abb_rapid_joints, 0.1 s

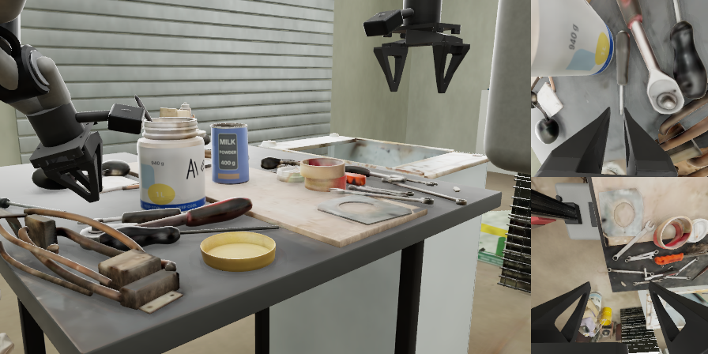R joints -54 73 -76 -142 -7 58 -57, 298 -176 202, -1 0 -100, 100 2 -1, 89. L joints -45 39 -58 -41 -25 -44 -35, 472 298 58, 15 -38 -91, -85 43 -32, 20. Camera -194 450 221, 81 -55 -22, -56 -83 0
T_ROB_R: MoveAbsJ [-53.8,72.6,-75.7,-141.6,-7.3,57.6,-57.3], vmax, fine, tool0;
T_ROB_R: g_MoveTo 89.3;
T_ROB_L: MoveAbsJ [-44.6,39.0,-58.0,-40.9,-24.6,-44.0,-34.6], vmax, fine, tool0;
T_ROB_L: g_MoveTo 20.2;

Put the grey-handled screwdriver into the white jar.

T_ROB_R: MoveAbsJ [-53.7,72.6,-76.0,-141.8,-7.4,57.9,-57.0], vmax, fine, tool0;
T_ROB_R: g_MoveTo 88.4;
T_ROB_L: MoveAbsJ [-42.5,36.2,-56.1,-39.1,-26.8,-42.7,-34.1], vmax, fine, tool0;
T_ROB_L: g_MoveTo 21.6;
